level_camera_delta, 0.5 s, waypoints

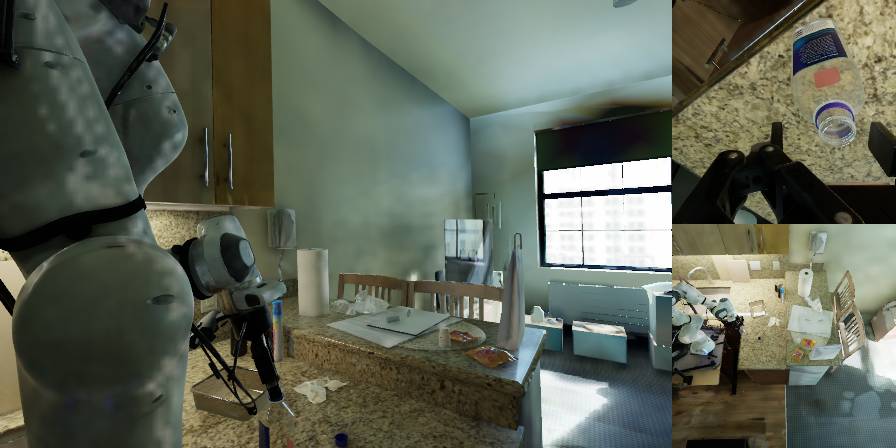R -128 309 642, 29 96 4, -25 4 97, 66. Camera 490, 0 -1 100, 100 2 0

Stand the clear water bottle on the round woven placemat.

R496501506503499501501
